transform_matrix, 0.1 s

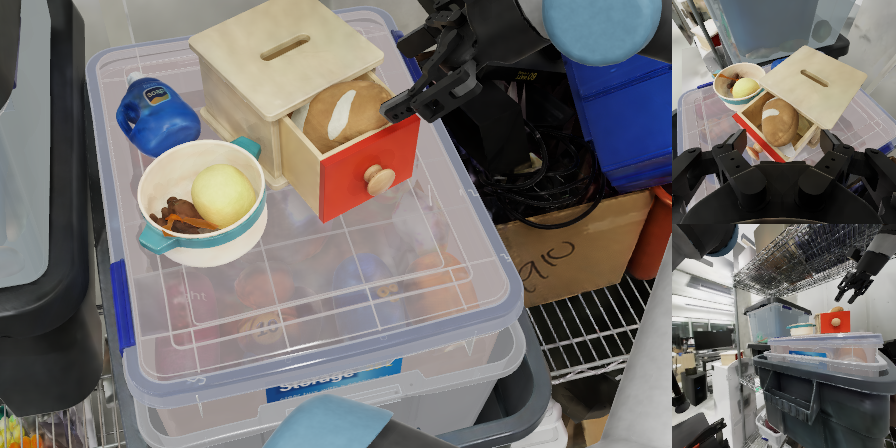R 747 -168 394, 28 65 -70, 92 -38 1, 85. Camera 128 4 968, 62 -11 -78, -18 -98 0
matrix: 0.265 0.924 0.277 0.747 0.652 -0.384 0.654 -0.168 0.710 0.007 -0.704 0.394; gripper: 0.085

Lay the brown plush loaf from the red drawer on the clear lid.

matrix: 0.265 0.921 0.284 0.748 0.655 -0.388 0.648 -0.152 0.707 0.014 -0.707 0.384
